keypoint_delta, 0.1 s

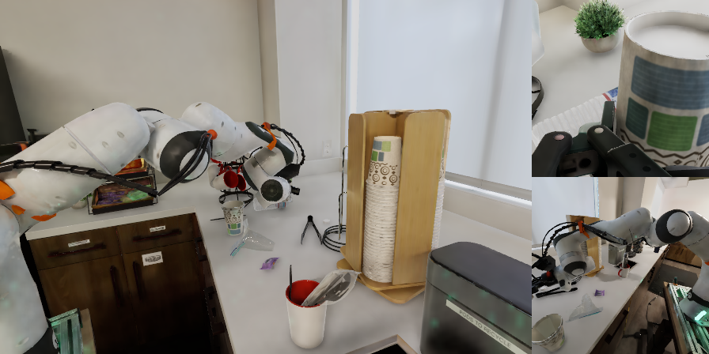R 60 349 1140, 15 27 95, 95 21 -21, 72. Camera 501, -1 25 97, 100 5 0

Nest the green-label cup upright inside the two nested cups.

R490490492529465507472543493
